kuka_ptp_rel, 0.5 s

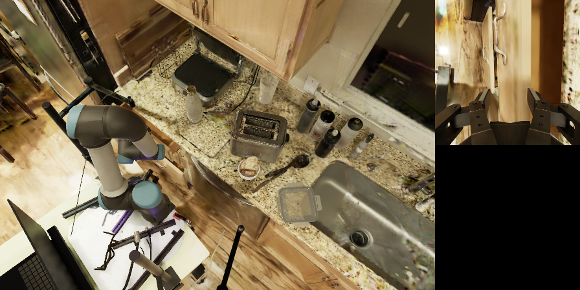R joints -140 -70 150 -190 -97 -53, 238 335 -25, 35 14 -93, 94 0 35, 50. Camera -110 -497 1435, 35 30 -89, 65 -76 0

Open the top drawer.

PTP_REL {A1 0.15, A2 1.05, A3 -0.03, A4 -0.90, A5 -2.78, A6 -0.34}
GRIP(56.2)
